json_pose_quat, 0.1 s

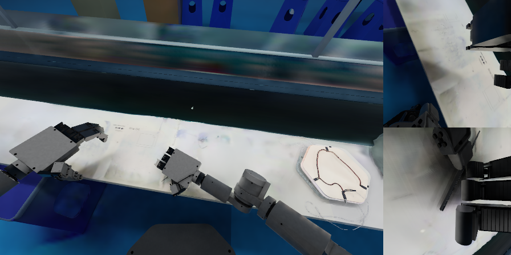R 448 28 2, 14 12 -98, -86 -48 -18, 0, tips -61 -85 117, -59 -93 117, -31 -92 93, -5 -90 65. L 458 319 128, -3 4 -100, 100 -8 -4, 124, tips -62 49 146, -91 185 128, -72 217 121, -11 105 32. Camera 244 -41 623, 56 -1 -83, -1 -100 1
{"right": {"position": [0.448, 0.028, 0.002], "rotation": [0.088, -0.860, 0.501, -0.030], "gripper": 0.000, "thumb": [-0.061, -0.085, 0.117], "index": [-0.059, -0.093, 0.117], "middle": [-0.031, -0.092, 0.093], "ring": [-0.005, -0.090, 0.065]}, "left": {"position": [0.458, 0.319, 0.128], "rotation": [0.025, -0.735, -0.678, 0.001], "gripper": 0.124, "thumb": [-0.062, 0.049, 0.146], "index": [-0.091, 0.185, 0.128], "middle": [-0.072, 0.217, 0.121], "ring": [-0.011, 0.105, 0.032]}}

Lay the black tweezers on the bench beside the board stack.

{"right": {"position": [0.449, 0.027, 0.015], "rotation": [0.089, -0.861, 0.500, -0.028], "thumb": [-0.061, -0.085, 0.118]}, "left": {"index": [-0.090, 0.185, 0.128], "middle": [-0.072, 0.217, 0.120]}}
